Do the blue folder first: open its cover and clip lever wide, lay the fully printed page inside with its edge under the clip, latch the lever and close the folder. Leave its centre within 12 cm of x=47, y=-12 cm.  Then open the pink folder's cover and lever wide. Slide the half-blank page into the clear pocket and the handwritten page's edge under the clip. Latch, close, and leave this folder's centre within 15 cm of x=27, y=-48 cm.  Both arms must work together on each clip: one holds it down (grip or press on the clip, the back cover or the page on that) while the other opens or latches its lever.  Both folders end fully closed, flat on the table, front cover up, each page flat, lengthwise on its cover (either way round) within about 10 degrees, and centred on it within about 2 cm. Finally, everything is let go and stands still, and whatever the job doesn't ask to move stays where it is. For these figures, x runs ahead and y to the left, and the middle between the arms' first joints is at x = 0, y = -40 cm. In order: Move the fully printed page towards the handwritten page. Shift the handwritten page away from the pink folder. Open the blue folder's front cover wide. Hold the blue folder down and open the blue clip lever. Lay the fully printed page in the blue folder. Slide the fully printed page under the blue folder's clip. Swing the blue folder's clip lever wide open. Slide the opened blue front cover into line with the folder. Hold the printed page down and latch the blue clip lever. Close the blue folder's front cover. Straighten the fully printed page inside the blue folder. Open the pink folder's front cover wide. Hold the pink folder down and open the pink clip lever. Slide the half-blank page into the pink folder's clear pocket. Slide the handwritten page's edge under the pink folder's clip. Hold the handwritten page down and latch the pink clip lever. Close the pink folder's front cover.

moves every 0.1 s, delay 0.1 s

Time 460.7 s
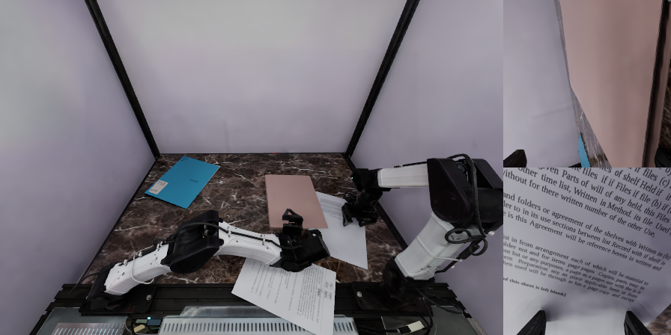C541 R602668357495600496600505494060 L535657359505533594490594468095

R502505493497499498500 L496496516496501498495
R502505493497499498500 L494496513496501494495
R502505493497499498500 L492495509495500488483
R502505493497499498500 L491494506495500484487
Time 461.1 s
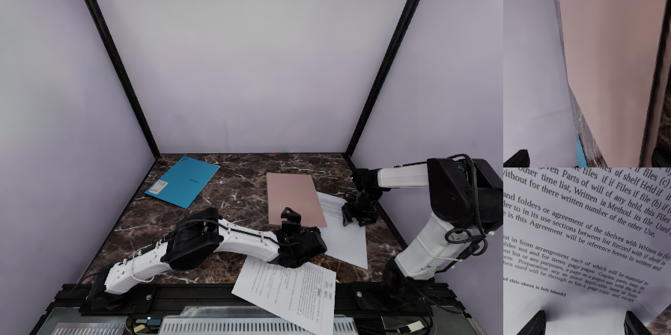C541 R602668357495600496600505494060 L534658362506534594492594467088

R502505493497499498500 L494492505496500486491
R502505493497499498500 L495488504496499483483
R502505493497499498500 L496489503496499481484
R502505493497499498500 L497487503496498483490
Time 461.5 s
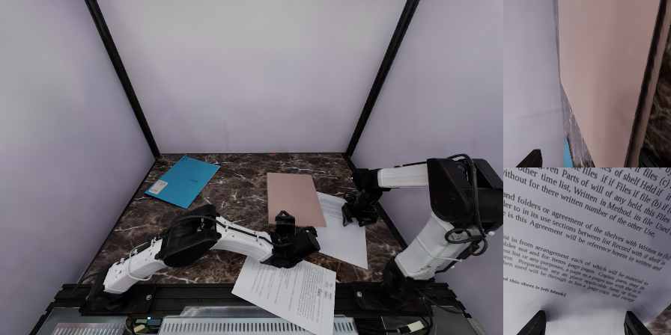C541 R602668357495600496600505494060 L531661361510536593501593464066

R502505493497499498500 L500482504497499486500
R502505493497499498500 L503482504498499490500
R502505493497499498500 L503482504498500492500
R502505493497499498500 L503482504498500493500
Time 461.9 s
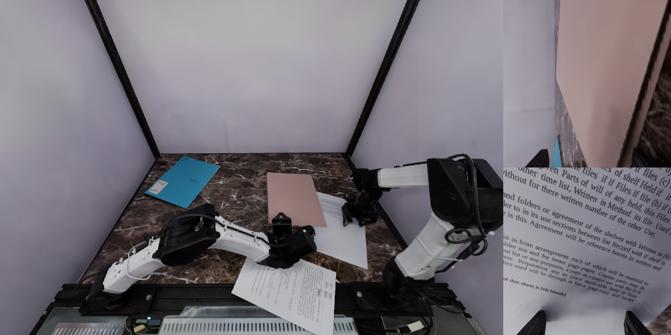C541 R602668357495600496600505494060 L530661362511536593509592463061

R503505493497499498500 L503482503498500493500
R503505493497499498500 L503482503499500494500
R502505493497499498500 L502483503500500495500
R502505493497499498500 L502484502501500497500
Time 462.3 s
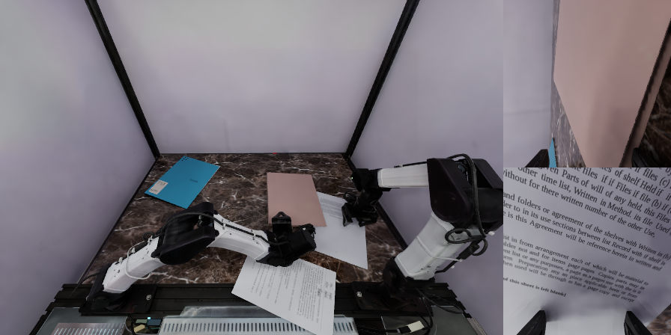C541 R602668357495600496600505494060 L531660362513538592512591460061

R502505493497499498500 L501488500
R502505493497499498500 L501491500
R502505493497499498500 L501493500
R502505493497499498500 L501493500
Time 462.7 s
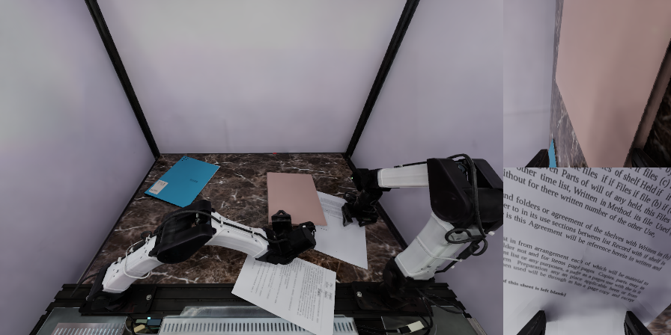C541 R602668357495600496600505494060 L531659362514539591513591460061

R502505493497499498500 L501494500
R502505493497499498500 L501495500
R502505493497499498500 L501495500
R502505493497499498500 L501496500
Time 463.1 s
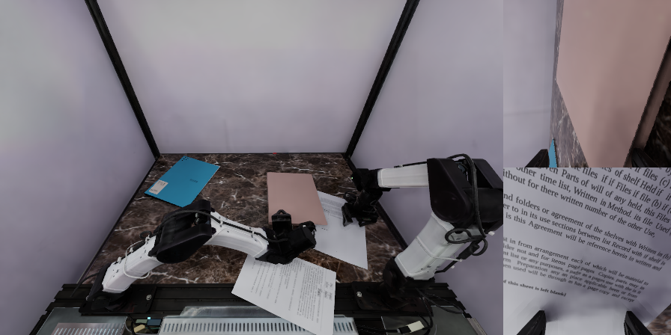C541 R602668357495600496600505494060 L531658362514538591513591460061

R502505493497499498500 L500496500
R502505493497499498500 L500497500
R502505493497499498500 L500497501
R502505493497499498500 L500498501
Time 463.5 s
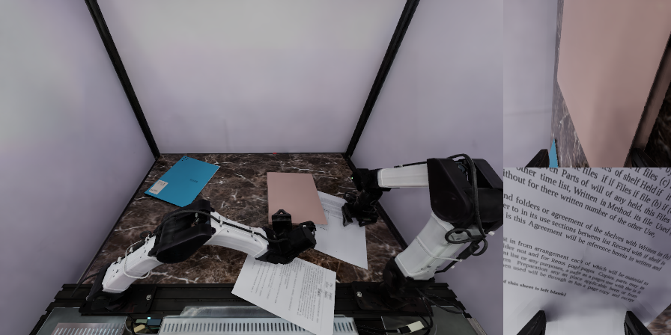C541 R602668357495600496600505494060 L531658363513538592513591460061

R502505493497499498500
R502505493497499498500
R502505493497499498500
R502505493497499498500
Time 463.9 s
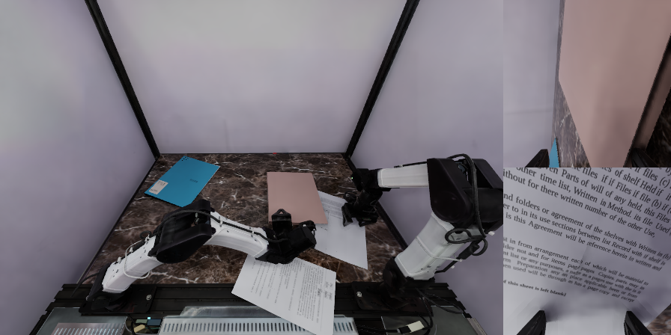C541 R602668357495600496600505494060 L531657363513537592514591461061

R502505493497499498500
R502495496499500499500
R501486500500500500500
R504485493500507500493
R508483489501513499493
R511484483501520499488
R512486480502524499492
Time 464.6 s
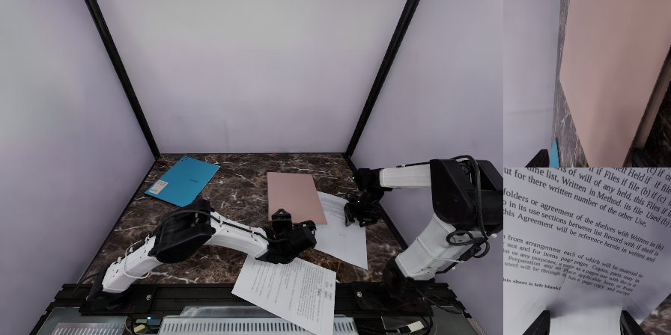C541 R603666355495600496599504489052 L531657363513537592514591461061

R509490484501519500495
R507492486501518500492
R506492489501516500493
R506493488501516500495
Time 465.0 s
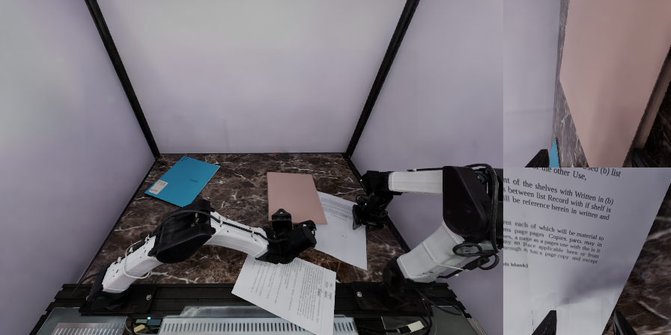C541 R606665349495600496596503472041 L531657363513537592514591461061

R506492491502514500500
R504495493502512500500
R503498495502509500500
R502501496502508500500
